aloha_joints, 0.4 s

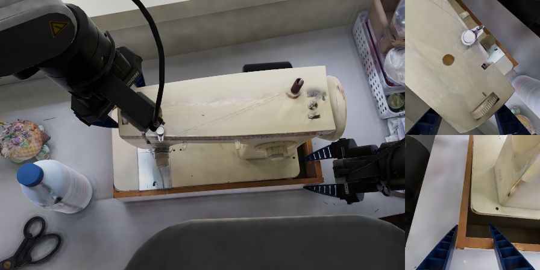R joints -12 -58 30 -75 63 -63 -32, 276 -219 50, 4 77 -64, 98 9 17, 50. L joints -94 64 -87 -99 -68 -65 -10, 367 119 242, -9 -26 -96, -77 64 -10, 64. Camera 136 4 900, 26 -1 -97, -4 -100 0
[-1.636, 1.114, -1.516, -1.733, -1.190, -1.132, -0.178, 0.63, -0.204, -1.004, 0.519, -1.311, 1.100, -1.099, -0.563, 0.49]

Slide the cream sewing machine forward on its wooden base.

[-1.630, 1.169, -1.529, -1.851, -1.206, -1.108, -0.238, 0.61, -0.153, -1.020, 0.524, -1.370, 1.114, -1.097, -0.563, 0.35]
